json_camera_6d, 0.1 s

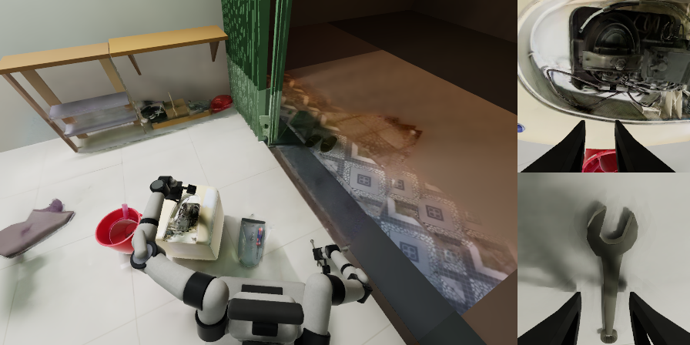R 369 513 1302, -5 42 90, -99 9 -10, 40. L -418 140 1082, -2 64 77, 2 77 -64, 24. Camera 1347, 2 -63 -78
{"right": {"position": [0.369, 0.513, 1.302], "rotation": [0.127, 0.902, -0.413, -0.990, 0.093, -0.102], "gripper": 0.040}, "left": {"position": [-0.418, 0.140, 1.082], "rotation": [1.000, 0.000, 0.030, 0.019, 0.771, -0.636], "gripper": 0.024}}

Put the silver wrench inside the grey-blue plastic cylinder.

{"right": {"position": [0.367, 0.510, 1.306], "rotation": [0.125, 0.905, -0.407, -0.990, 0.090, -0.106], "gripper": 0.040}, "left": {"position": [-0.418, 0.140, 1.082], "rotation": [1.000, 0.000, 0.030, 0.019, 0.771, -0.637], "gripper": 0.024}}
